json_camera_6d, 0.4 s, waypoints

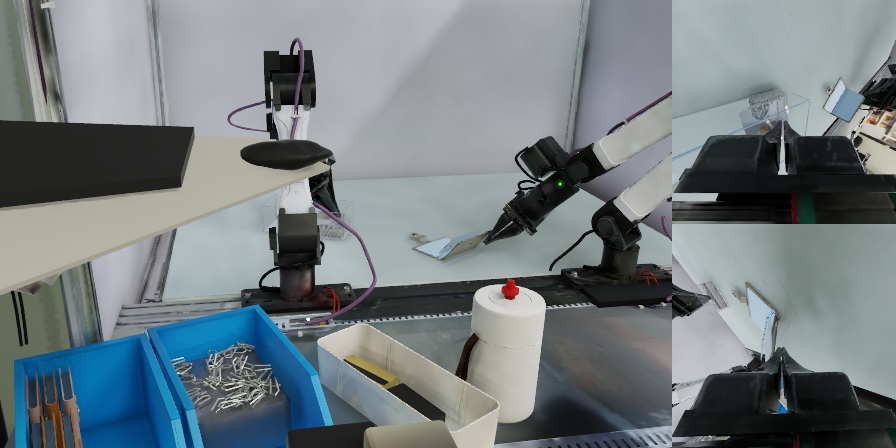R 321 30 1343, -59 55 59, 61 79 -12, 0. L -1 -28 1485, 64 67 38, 76 -49 -42, 1. Camera 534, 0 -94 -35
{"right": {"position": [0.321, 0.030, 1.343], "rotation": [0.533, -0.284, 0.797, 0.605, 0.786, -0.124], "gripper": 0.000}, "left": {"position": [-0.001, -0.028, 1.485], "rotation": [0.095, -0.563, 0.821, 0.762, -0.490, -0.424], "gripper": 0.001}}

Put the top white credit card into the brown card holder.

{"right": {"position": [0.321, 0.030, 1.343], "rotation": [0.532, -0.284, 0.798, 0.605, 0.787, -0.123], "gripper": 0.000}, "left": {"position": [-0.026, -0.054, 1.479], "rotation": [0.085, -0.549, 0.832, 0.760, -0.504, -0.410], "gripper": 0.022}}
